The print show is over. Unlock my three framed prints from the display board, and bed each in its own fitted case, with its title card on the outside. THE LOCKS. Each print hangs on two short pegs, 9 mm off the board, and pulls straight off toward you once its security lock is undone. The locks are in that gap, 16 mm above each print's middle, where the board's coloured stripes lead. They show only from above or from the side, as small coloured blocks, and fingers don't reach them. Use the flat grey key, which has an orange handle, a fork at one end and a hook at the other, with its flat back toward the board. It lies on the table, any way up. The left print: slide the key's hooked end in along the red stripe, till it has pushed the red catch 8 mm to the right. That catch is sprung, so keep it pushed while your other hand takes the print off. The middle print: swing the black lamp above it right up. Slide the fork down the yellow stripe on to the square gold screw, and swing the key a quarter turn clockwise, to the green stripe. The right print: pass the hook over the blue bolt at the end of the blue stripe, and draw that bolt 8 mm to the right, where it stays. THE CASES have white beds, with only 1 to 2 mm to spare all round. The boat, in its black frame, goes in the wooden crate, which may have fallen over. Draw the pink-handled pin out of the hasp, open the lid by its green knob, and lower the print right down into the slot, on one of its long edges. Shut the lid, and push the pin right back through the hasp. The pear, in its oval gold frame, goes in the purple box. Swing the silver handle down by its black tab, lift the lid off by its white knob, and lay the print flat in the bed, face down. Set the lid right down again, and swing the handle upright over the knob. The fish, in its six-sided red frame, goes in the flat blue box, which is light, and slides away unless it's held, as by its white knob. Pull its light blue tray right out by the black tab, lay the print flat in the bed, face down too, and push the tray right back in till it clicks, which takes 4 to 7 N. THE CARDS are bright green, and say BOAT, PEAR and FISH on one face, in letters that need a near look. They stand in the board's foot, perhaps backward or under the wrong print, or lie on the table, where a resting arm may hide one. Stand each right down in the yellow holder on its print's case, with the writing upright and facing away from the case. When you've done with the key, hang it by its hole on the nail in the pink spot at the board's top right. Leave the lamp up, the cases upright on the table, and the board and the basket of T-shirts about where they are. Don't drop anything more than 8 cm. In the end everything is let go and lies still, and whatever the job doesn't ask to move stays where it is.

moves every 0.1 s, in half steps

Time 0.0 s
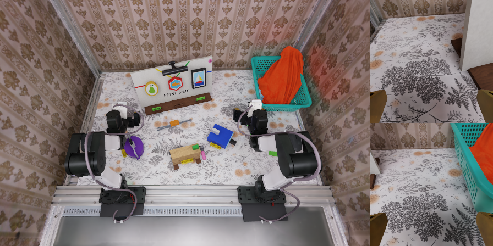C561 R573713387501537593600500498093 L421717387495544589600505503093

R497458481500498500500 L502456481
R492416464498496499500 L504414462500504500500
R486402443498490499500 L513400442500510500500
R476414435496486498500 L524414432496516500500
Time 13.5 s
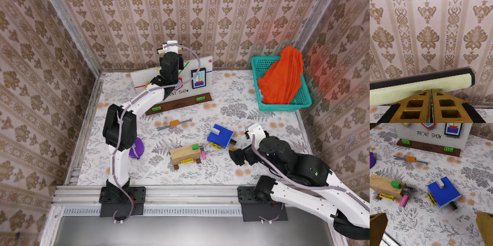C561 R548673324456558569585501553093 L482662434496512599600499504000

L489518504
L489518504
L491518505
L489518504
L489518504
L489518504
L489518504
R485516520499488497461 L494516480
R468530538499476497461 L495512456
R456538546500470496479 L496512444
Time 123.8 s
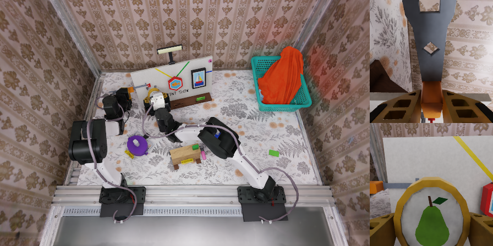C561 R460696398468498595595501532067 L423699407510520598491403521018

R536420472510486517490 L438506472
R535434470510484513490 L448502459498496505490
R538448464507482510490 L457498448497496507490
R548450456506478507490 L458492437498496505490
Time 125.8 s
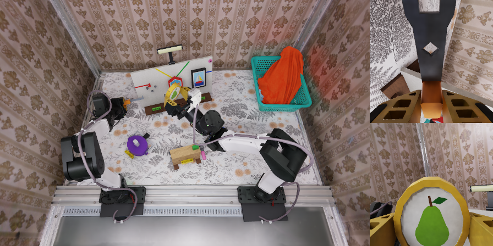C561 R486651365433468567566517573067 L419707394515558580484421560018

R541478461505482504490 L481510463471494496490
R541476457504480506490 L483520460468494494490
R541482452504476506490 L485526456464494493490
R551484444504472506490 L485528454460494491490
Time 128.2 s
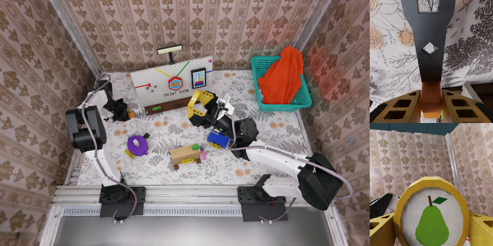C561 R503637346422453542539516590067 L422725385530594516476491597018

L493546447478494495490
L492538453480494496490
L492536455480494496490
L493536451480494496490
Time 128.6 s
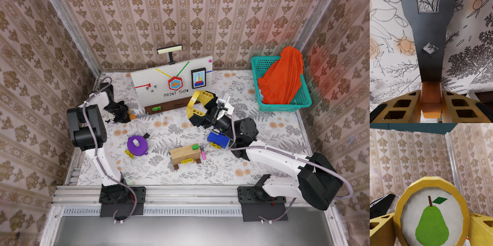C561 R503637346422454542539517590067 L422729385530594516476491597018

L492534448480494496490
L492532448480494496490
L491534450480494496490
L492532448480494496490
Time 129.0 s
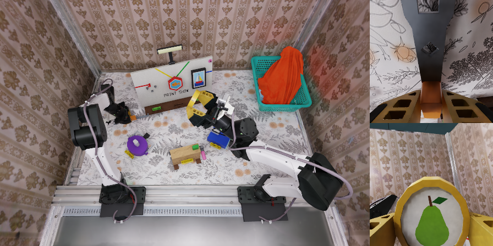C561 R503637346422454542539517590067 L422731385530594516476491597018

L493528447478494495490
L493520447478494495490
L492518448478494495490
L492518448478494495490
L492518448478494495490
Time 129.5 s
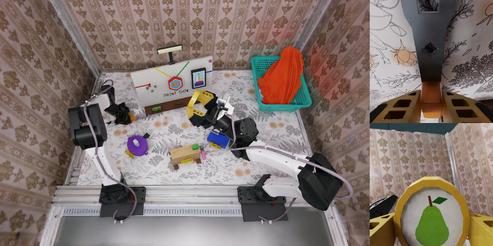C561 R503637346422454542539517590067 L423732384530594516476492597018

L494516449480494496490
L495510456482496496490
L495504467486496496490
L498500475490498498490
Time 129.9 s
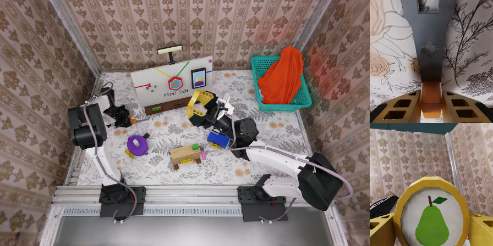C561 R503637346422454542539517590067 L422734381531594512475496597018

L497500477490498498490
L499500478489498500490
L499500478489498500490
L500500480492498499490
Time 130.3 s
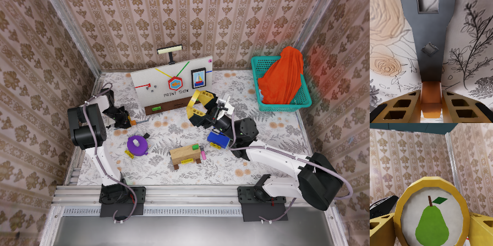C561 R503637346422454542539517590067 L422734379532594509474500597018

L499500493
L499498502
L499498502
R477514512496492500490 L499498502502500501540
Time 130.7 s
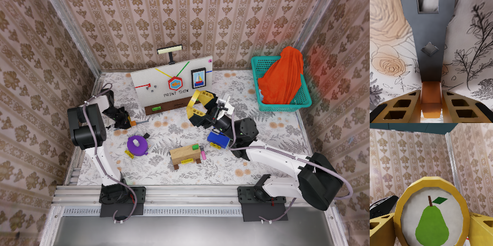C561 R503637346422454542539517590067 L422734378532594508474501597024

R454528525489484500490 L499498502502500501540
R431540537485476500490 L499496502502500501540
R440524532488480503490 L497494507504500502538
R445504526491478509490 L497492507504500502531
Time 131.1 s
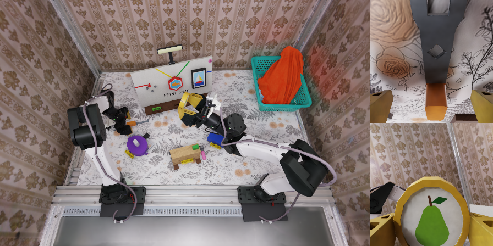C561 R494648352416463541533526591067 L422735377532594507474502596086

R445490521494476513490 L496492509504500502513
R432494529494472515490 L497492507
R444500523495476511490 L497492507
R444508523493476510490 L490462507
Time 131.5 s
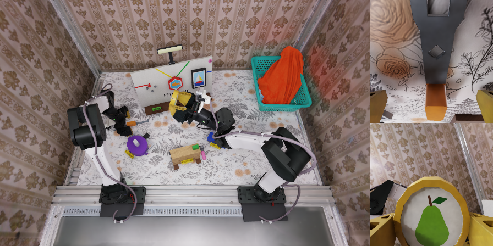C561 R485652357413464534522533592067 L422735377532594507474502596092

R443506525491474509490 L484434506
R431508533491472511490 L478406506
R445510526492478508490 L482412507507502503500
R443516525490476507490 L493422501514508498500
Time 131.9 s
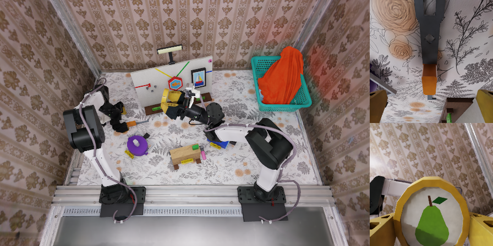C561 R476656362410466527512540591067 L419725378532594508471501596092

R440516528490476507490 L502436495518516495500
R427520537488472508490 L506438496524520491500
R443524529489478506490 L510446502524518491500
R442530527487478505490 L514446504527518488500
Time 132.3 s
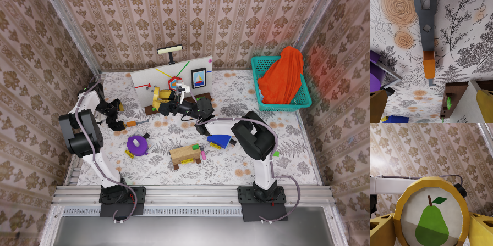C561 R467660367408466518501546589067 L418718378534593514475494597092

R440530528487476505490 L517448501528520486500
R427532537487472505490 L515444500529522484500
R440534528488476503490 L514450502525520487500
R438542525487476501490 L516448503528520486500
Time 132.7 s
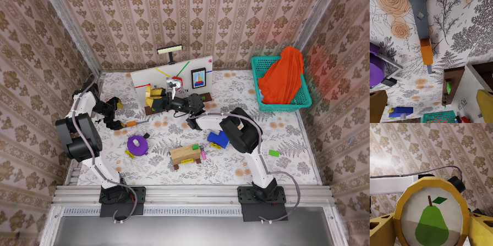C561 R458664372407465510490551585067 L419712377541589520480487597092

R436544526483474499490 L518444504531522485500
R423548536480472500490 L516436503535522485500
R435554528480476496490 L516444503530520487500
R432566529477476492490 L518444504530520487500
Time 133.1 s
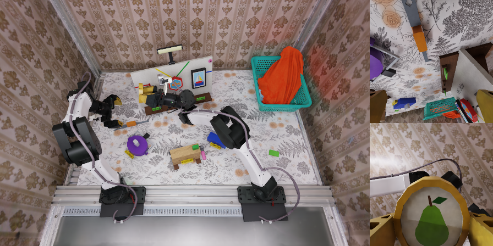C561 R449666377407463501479555581067 L419706377547584527485477596092

R428570529475474491490 L519444502531522485500
R418570538475472493490 L518436504535522485500
R434572530475478491490 L515440505532518488500
R455568517479484488490 L518424508539522487500
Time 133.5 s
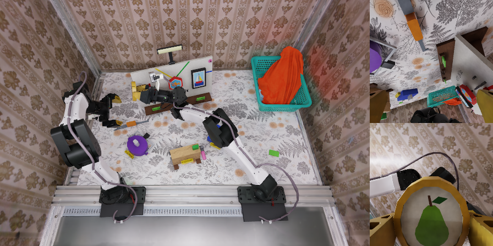C561 R441671382408462493470559575067 L420701376554578531489469595092

R473556506483490488490 L518412508545526483500
R482536501490494493490 L518396508553530480500
R485528500493498495490 L517384510560530478500
R486530502493498495490 L523380508563532477500
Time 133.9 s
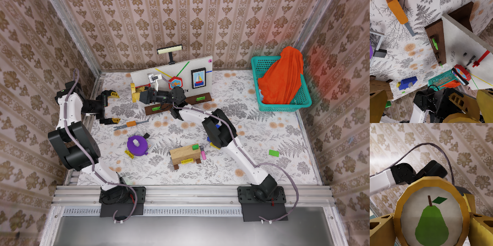C561 R440673382407464492470563572067 L421691376563567538494455589092

R486532502493500495490 L526380505563534477500
R486528502495500498490 L525380502561534477500
R488528501495500498490 L525386502558532478500
R490518498 L522412501548526482500
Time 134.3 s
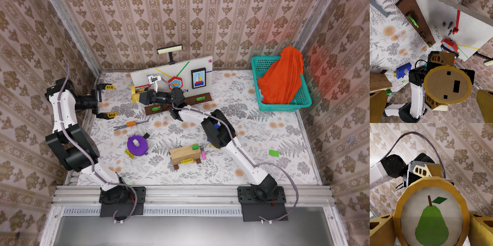C561 R439677383406466492471565570067 L422676376574552544500435576092

R495504498 L531452509533518484500
R499492497 L535482515521512487500
R502490501 L537496521515508491500
R503490503 L531496523516506494500
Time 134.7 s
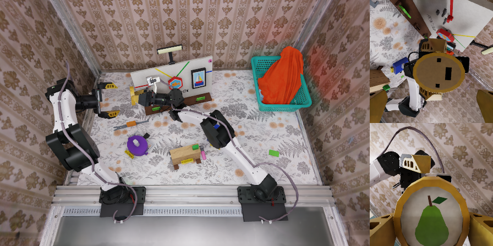C561 R438678382406467492470566569067 L425675376578547543500433574092

R503490503 L528490526517506497500
R503490503 L524484526519504497500
R503490503 L526482525519504497500
R503490503 L528484521519504497500
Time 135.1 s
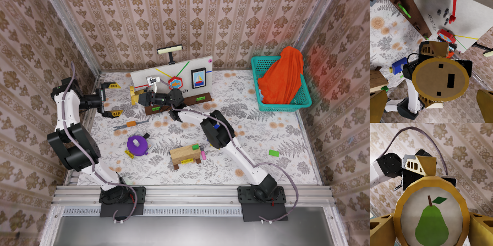C561 R438678382406466492471566569067 L428677378578546542499434575092

R502490501 L528482521521504498500
R504490502 L526478520522504499500
R503492499 L521476518522506499500
R503492499 L517474516521506498500
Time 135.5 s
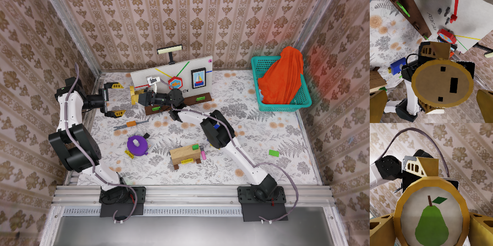C561 R438678383406466493471566569067 L430678379578546542499434575092

R503492499 L514474513520506500500
R503494499 L514474513520506500500
R503492499 L514474513520506500500
R503494499 L512474512520506500500
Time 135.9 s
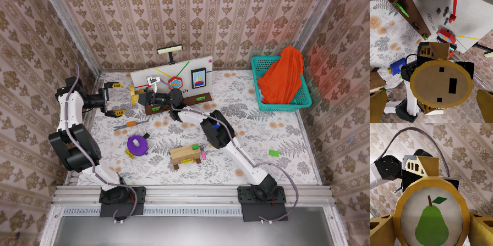C561 R438678383406466493471566569067 L430678380578545543499432574092

R503494499 L511476509518506499500
R503494499 L506480507513504499500
R503494499 L505488504509502500500
R503494499 L501494503
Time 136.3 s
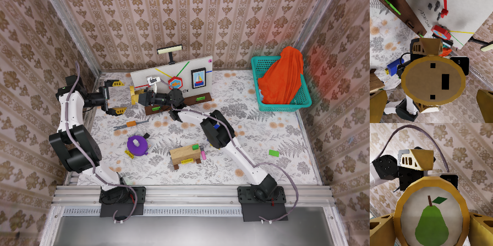C561 R438677383406466493471565570067 L431675381579542544500428570092

R503496499
R502496501
hold
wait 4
L509508504
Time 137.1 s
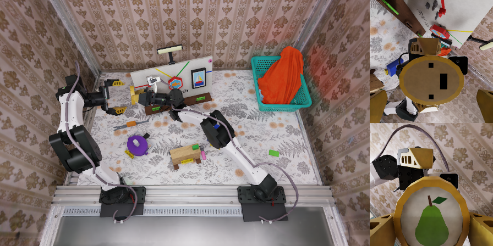C561 R438677382406466493470565570067 L431675381579542544500427569092

L518512508500498500500
L521514507
L519512511
L511508514
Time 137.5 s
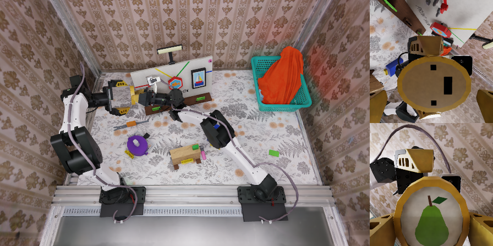C561 R438677382406466493470565570067 L435676381580541544500427568092

L511510514
L511512514
L511514514
L508512512
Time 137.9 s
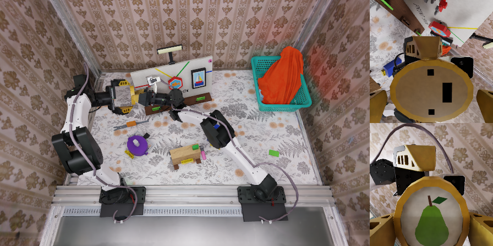C561 R438677382406466493470565570067 L438677383581540543500427568092

L502512510498494504500
L497510507498494504500
L495508507498494504500
L496508505498496504500
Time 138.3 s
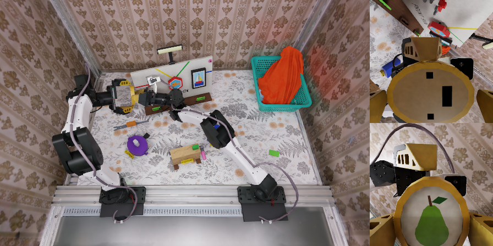C561 R438677382406466493470565570067 L438677383581539544499426567092

L496510505498496505500
L495510502498496505500
L497508503
L497506501
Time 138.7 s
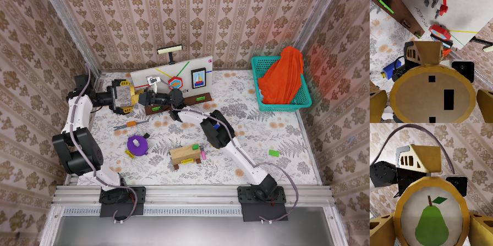C561 R438677382406466493470565570067 L438678384579541545499427568092

hold
hold
hold
hold
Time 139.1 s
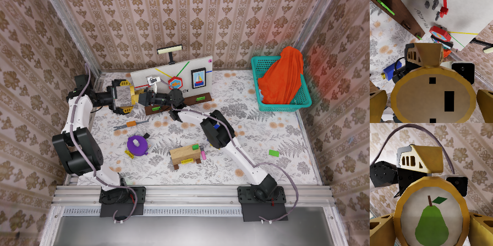C561 R438677382406466493470565570067 L437679384579542545499427568092

L501500498501500498484
L501498498501500498484
L500498500501500498491
L501500498498502499494
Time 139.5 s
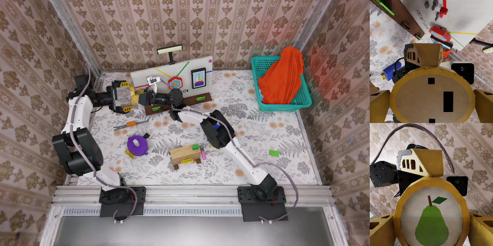C561 R438677382406466492470565570067 L437679384579542546499427568084

L501500498498502499494
L501500498498502499493
L501500498498502499504
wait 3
R502498501500500500516
R502500501500500500516
R504502502500500500512
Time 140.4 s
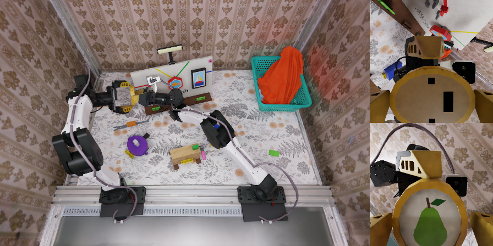C561 R438677382406465492470565570080 L438678383579542545500427568084

R504502502 L500500504
R531512505 L499500506
R558522506 L499500506
R576530507 L500502504
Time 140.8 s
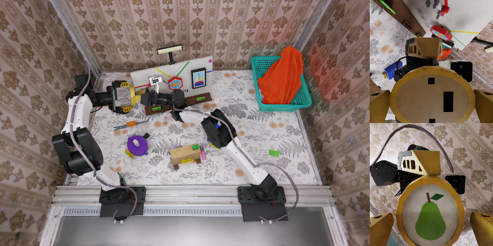C561 R442678383406466494471566569081 L437678383579542545500427569084

R555536489506504485500 L492506503509508509500
R527540464513506471500 L484512502516516518500
R503542440520506461500 L478516499523526528500
R485544430522506455500 L479524493522530534500
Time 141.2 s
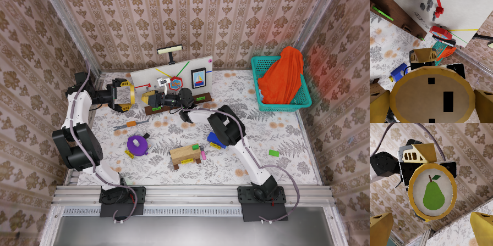C561 R449680382403476499483567572081 L437679385580544541512422561084

R480562432520508450500 L476528485522530538500
R480590441516512444500 L473534482522530540500
R484608451513516440500 L470536480522530540500
R489614456512518439500 L469536482521532542500
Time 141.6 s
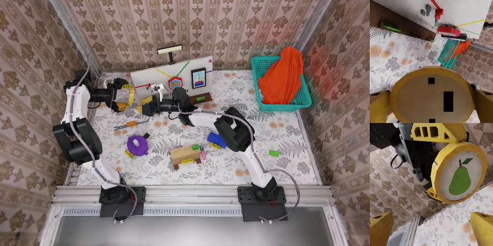C561 R446682372400497503500561579081 L435681385578552536534418546084

R492612455512518439500 L469538482519532541500
R495606452512518439500 L469536482519532541500
R499600449512518438500 L469536482519532541500
R503600449512518438500 L471536483519532541500
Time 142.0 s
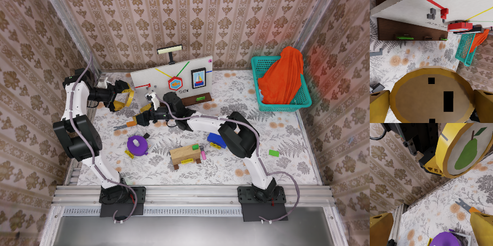C561 R443689365403520512521554581081 L432684385573561531554421528084

R507600450512518438500 L471536483519532541500
R511602450512516438500 L470536484518532543500
R512602453512516438500 L470536484518534543500
R512594453512516438500 L467536485518534543500
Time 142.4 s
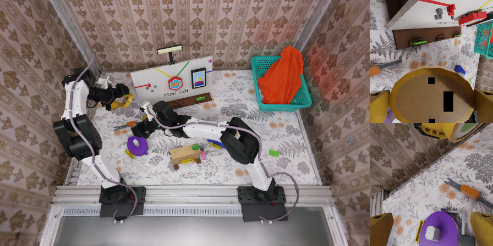C561 R442700356413544522541542581081 L429687384566570529570430509084

R510580454515516441500 L467536485518534543500
R506564457516516444500 L469536486518534543500
R508564458516516444500 L471534487521534542500
R512574459515518441500 L473534488521534542500
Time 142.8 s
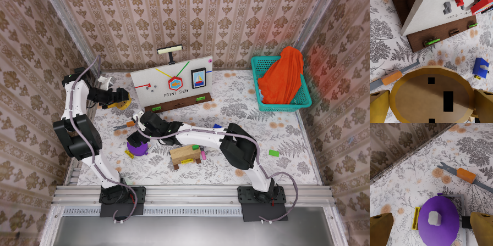C561 R440702348426559532555525580081 L425690384558577527581443490084

R515588461512518439500 L473532488521532542500
R519606467509516440500 L474528489520530539500
R524622471504514441500 L475520491521526536500
R529620484500510452500 L481508494518518528500
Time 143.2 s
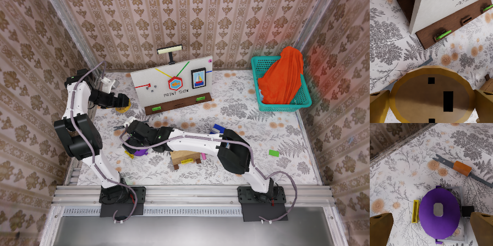C561 R439703343439568541563509577081 L423695383551582525586455475084

R524608495498508464500 L485500494513510521500
R517596505497506472500 L489492495511506516500
R508588508496504479500 L492490494510502513500
R501588507496502481500 L492490494508502512500
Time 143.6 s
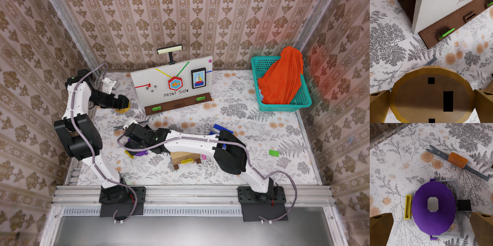C561 R440707344445571543565504576081 L422696383549584525586458471084

R501590507495502482500 L492490492506500511500
R501588507495500482500 L494492493505500509500
R502586505497500483500 L495498496502500505500
R504580502496500485500 L498504499
